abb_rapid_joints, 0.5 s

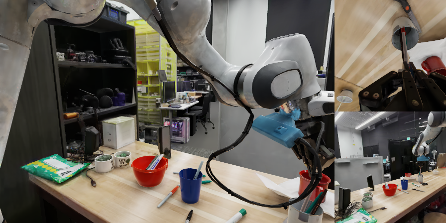R joints -23 17 -17 -111 2 148 11, 538 -447 190, 21 -27 -94, 78 63 -1, 7. Camera -50 -390 437, 83 53 -19, 54 -84 0
MoveAbsJ [-23.0,17.0,-16.8,-110.7,1.8,148.0,11.4], vmax, fine, tool0;
g_MoveTo 7.0;

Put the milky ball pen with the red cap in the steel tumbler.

MoveAbsJ [-22.6,19.0,-16.9,-111.1,1.7,151.3,12.8], vmax, fine, tool0;
g_MoveTo 34.3;
